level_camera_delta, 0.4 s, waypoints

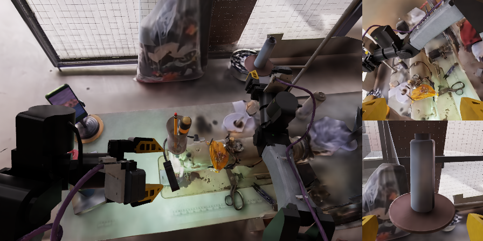R 308 493 480, 13 -6 99, 99 -1 -13, 72. L -24 374 121, 94 31 15, 0 44 -90, 57. Camera 852, 5 86 52, 100 -5 0

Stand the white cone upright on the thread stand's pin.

R499497499501500500501 L500500500500500500501
